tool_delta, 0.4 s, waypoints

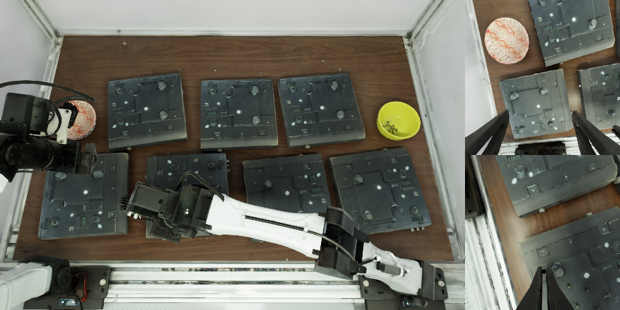R -160 783 143, -39 92 10, 25 0 97, 4. L -355 699 267, 4 95 32, 99 0 -14, 88. Camera 861, 0 93 36, 100 0 0

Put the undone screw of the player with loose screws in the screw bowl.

R485540447497511510496 L500500500500500501501
